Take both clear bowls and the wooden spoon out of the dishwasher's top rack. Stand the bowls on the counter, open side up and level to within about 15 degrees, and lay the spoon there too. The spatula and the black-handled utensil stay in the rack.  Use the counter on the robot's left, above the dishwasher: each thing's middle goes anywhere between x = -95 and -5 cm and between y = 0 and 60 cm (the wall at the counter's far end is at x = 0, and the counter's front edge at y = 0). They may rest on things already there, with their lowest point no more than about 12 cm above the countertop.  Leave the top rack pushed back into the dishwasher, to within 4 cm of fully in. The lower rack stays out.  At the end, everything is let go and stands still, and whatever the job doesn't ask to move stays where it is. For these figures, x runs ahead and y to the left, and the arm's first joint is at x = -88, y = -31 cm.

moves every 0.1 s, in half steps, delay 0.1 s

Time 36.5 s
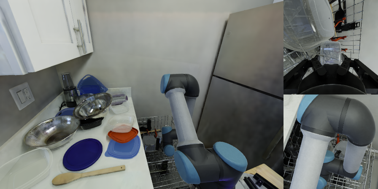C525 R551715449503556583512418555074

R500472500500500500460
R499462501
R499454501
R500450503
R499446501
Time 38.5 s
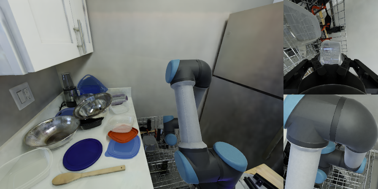C525 R552689449503557582512418556074

R499458501
R497470500
R499482499
R499488499
R499492499
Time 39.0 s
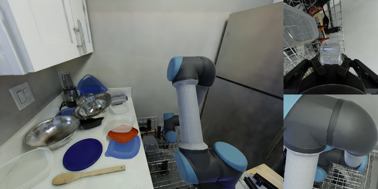C525 R552684449503557582512418556074

R499494499
R499496501
R499496501
hold
hold
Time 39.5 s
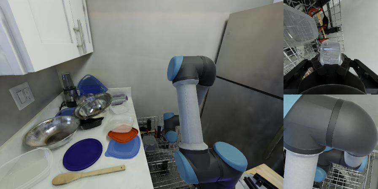C525 R552683449503556583512418555074

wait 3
R497496500501500501490
R486478500504500507490
R469450499508500514490
R448414497513500523490
R425376490519500535490
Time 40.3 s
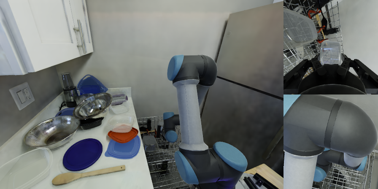C525 R549680449501554584515417554074

R406342478522500545490
R389312464526500555490
R376286443527498565490
R401330450522496553490
R396318430521494560490
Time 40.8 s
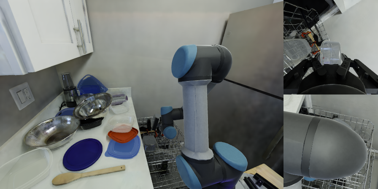C525 R533651444487540591539418542074

R394306407519490567490
R387282379520486580490
R412326396515488566490
R414318372513484573490
R420316353511482577490
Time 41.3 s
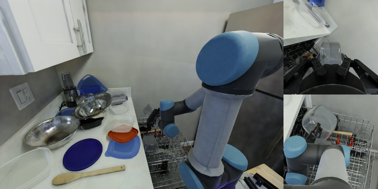C525 R519625431472525592562431538073

R426304323508476588490
R444346355506480571490
R455348340503476574490
R466356329500472576490
R475354312497466582490
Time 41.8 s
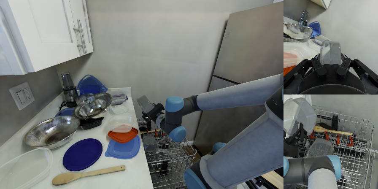C525 R509599408455507589580458543073

R487360301494462585490
R498372305490460583490
R509390316489460576490
R517410336488462569490
R520428361488466558490
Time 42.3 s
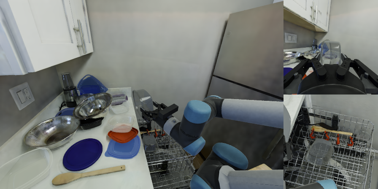C525 R508578377439485578579498561073

R519448389491472546490
R517464421492480532490
R510480449495486521490
R507490472497492511490
R503498486497496506490
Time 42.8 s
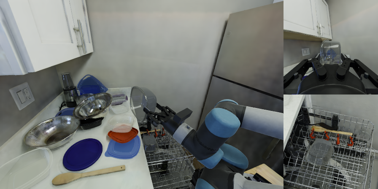C525 R511572366435477572572513569073

R502500493
R500502497
hold
hold
hold
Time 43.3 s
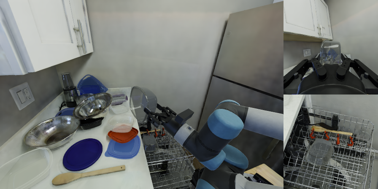C525 R511572365434477572571514569073

hold
R496502498500498500490
R483502497496492504490
R464502490488484508490
R441504484477474513490
R415508476467464517490
R389512464457454521490
R367518451445446524490
